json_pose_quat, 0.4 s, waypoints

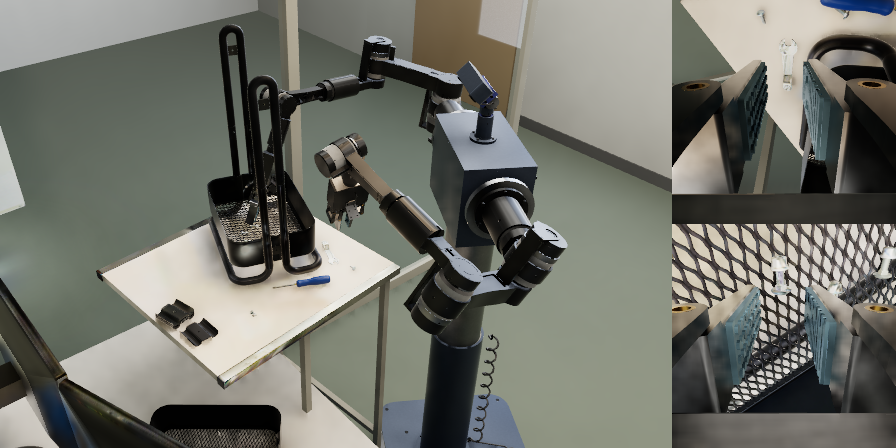R 604 -189 89, 35 27 -90, 22 91 36, 25. L 362 47 214, 3 -46 -89, 96 25 -10, 20. Camera 539 1559 1251, -9 -82 -56, -99 10 0
{"right": {"position": [0.604, -0.189, 0.089], "rotation": [0.156, 0.143, 0.963, 0.163], "gripper": 0.025}, "left": {"position": [0.362, 0.047, 0.214], "rotation": [0.153, 0.584, 0.777, -0.180], "gripper": 0.020}}

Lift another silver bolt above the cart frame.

{"right": {"position": [0.513, -0.183, 0.204], "rotation": [0.152, 0.076, 0.957, 0.234], "gripper": 0.026}, "left": {"gripper": 0.021}}
